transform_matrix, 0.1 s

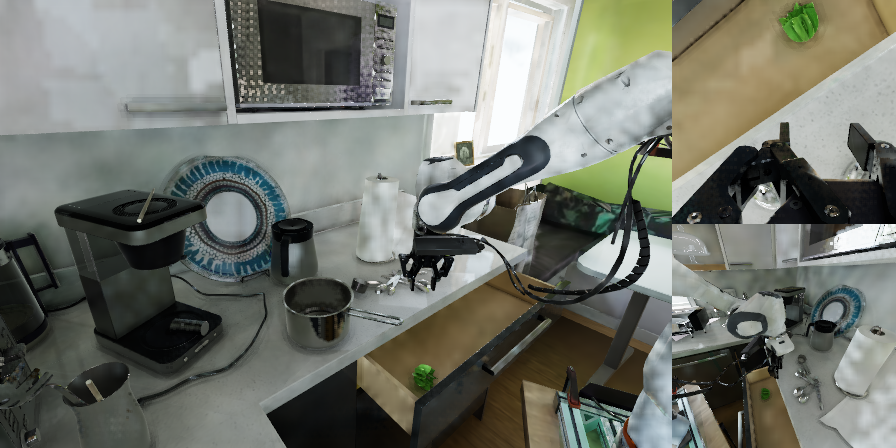R 436 -246 76, 2 -2 -100, 90 44 0, 52. Camera 327 536 547, 40 -85 -36, -91 -42 0
matrix: -0.442 0.897 0.016 0.436 0.897 0.442 -0.022 -0.246 -0.026 0.004 -1.000 0.076; gripper: 0.052

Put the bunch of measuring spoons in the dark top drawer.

matrix: -0.261 0.965 0.002 0.473 0.965 0.261 0.001 -0.292 0.000 0.002 -1.000 0.071; gripper: 0.041
